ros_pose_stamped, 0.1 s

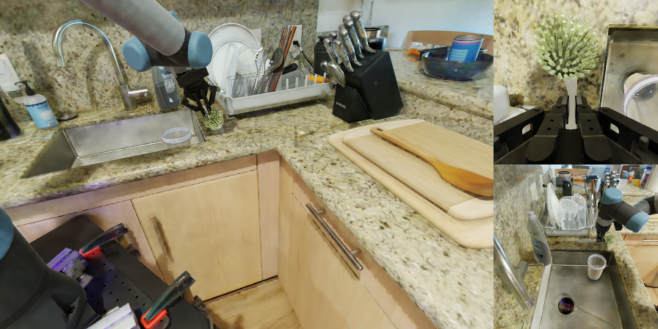R 617 187 212, 22 -16 -96, -81 52 -27, 7. Camera 64 -405 509, 66 52 -54, 59 -81 -6
pose: {position: {x: 0.6166, y: 0.1865, z: 0.2121}, orientation: {x: -0.477, y: 0.869, z: -0.122, w: 0.059}}
gripper: {position: 0.0070}

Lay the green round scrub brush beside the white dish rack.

pose: {position: {x: 0.6162, y: 0.1756, z: 0.2130}, orientation: {x: -0.451, y: 0.881, z: -0.124, w: 0.066}}
gripper: {position: 0.0000}
